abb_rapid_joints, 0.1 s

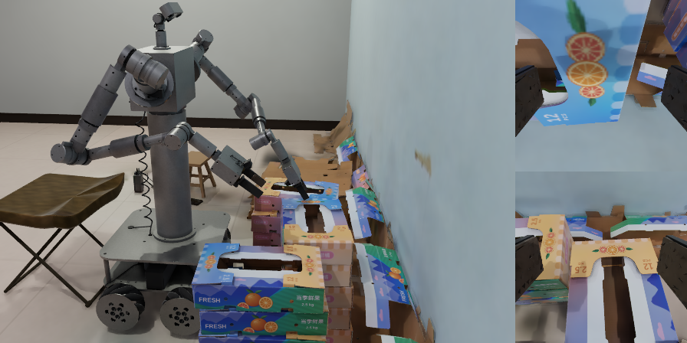R joints 61 -105 -67 -133 32 54 -10, 376 -447 720, 79 0 -61, -1 -100 -1, 78. L joints 36 104 -23 -63 -18 72 89, 525 47 504, 50 3 -86, -6 100 0, 78. Camera 504 -1775 1261, -9 93 -34, 99 10 0
T_ROB_R: MoveAbsJ [61.1,-105.3,-67.2,-132.9,31.9,53.8,-10.2], vmax, fine, tool0;
T_ROB_R: g_MoveTo 78.0;
T_ROB_L: MoveAbsJ [35.7,103.6,-23.1,-62.7,-17.9,71.7,88.9], vmax, fine, tool0;
T_ROB_L: g_MoveTo 78.0;

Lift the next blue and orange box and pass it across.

T_ROB_R: MoveAbsJ [60.8,-105.2,-67.1,-132.7,32.2,53.6,-10.4], vmax, fine, tool0;
T_ROB_L: MoveAbsJ [35.8,102.4,-23.8,-65.3,-18.0,73.5,88.8], vmax, fine, tool0;
